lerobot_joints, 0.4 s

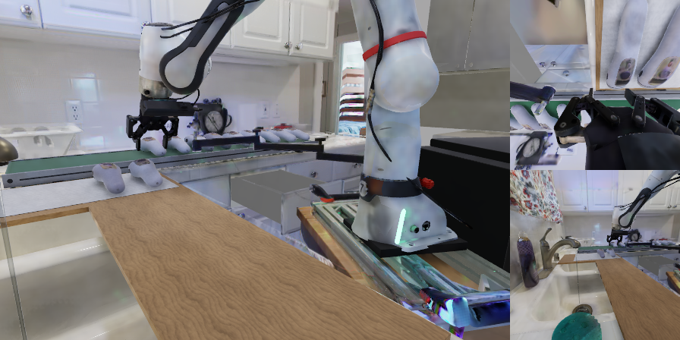R joints -25 16 -5 -121 -23 154 53, 558 -347 100, 18 -33 -93, 90 44 2, 76. Camera 400 591 237, -16 -96 -22, -99 17 0
{"j1.pos": -25.2, "j2.pos": 15.8, "j3.pos": -5.1, "j4.pos": -120.8, "j5.pos": -22.5, "j6.pos": 153.8, "j7.pos": 53.3, "grip.pos": 86}

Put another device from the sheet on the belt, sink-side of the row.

{"j1.pos": -19.7, "j2.pos": 13.1, "j3.pos": -6.7, "j4.pos": -124.0, "j5.pos": -29.7, "j6.pos": 153.5, "j7.pos": 64.1, "grip.pos": 86}
